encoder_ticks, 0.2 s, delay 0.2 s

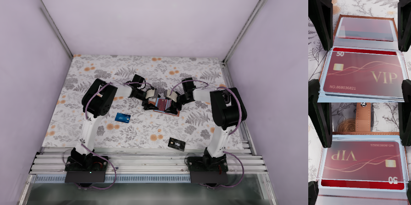R joints 14 111 59 -18 -39 -59, 344 -113 24, 11 67 -74, 98 -18 -2, 93. L joints -29 134 82 -6 57 53, 361 -53 21, -15 -87 -46, -99 16 2, 87. Camera -110 4 850, 49 -4 -87, 0 -100 4
2212,3313,2714,1844,1607,1379,93,1718,3575,2981,1976,2696,2652,87

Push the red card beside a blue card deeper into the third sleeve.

2211,3310,2713,1857,1596,1381,93,1718,3574,2980,1965,2684,2658,87
